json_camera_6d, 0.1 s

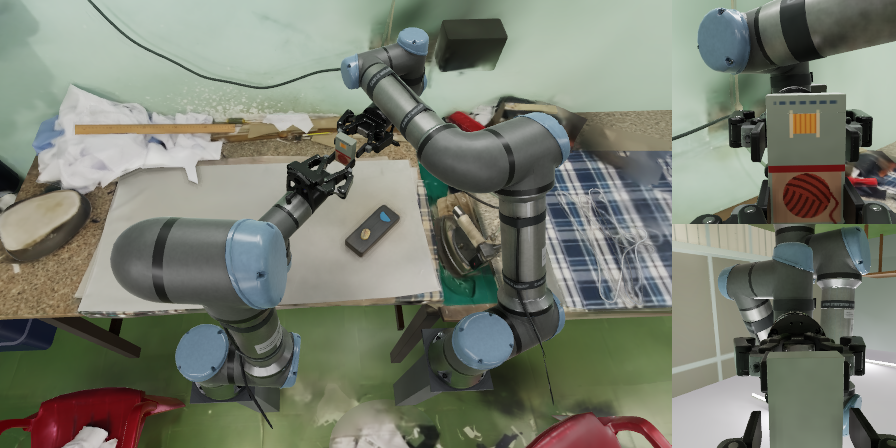R 28 -184 922, -60 67 -44, 80 53 -30, 62. L 19 -159 942, 60 -67 44, 80 52 -31, 48. Camera 1078, 1 -50 -87
{"right": {"position": [0.028, -0.184, 0.922], "rotation": [-0.032, 0.530, 0.847, 0.797, 0.526, -0.298], "gripper": 0.062}, "left": {"position": [0.019, -0.159, 0.942], "rotation": [0.026, -0.535, -0.844, 0.798, 0.520, -0.305], "gripper": 0.048}}

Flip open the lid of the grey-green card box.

{"right": {"position": [0.028, -0.196, 0.900], "rotation": [0.023, 0.464, 0.885, 0.797, 0.527, -0.297], "gripper": 0.064}, "left": {"position": [0.019, -0.159, 0.942], "rotation": [0.027, -0.535, -0.844, 0.798, 0.520, -0.304], "gripper": 0.007}}
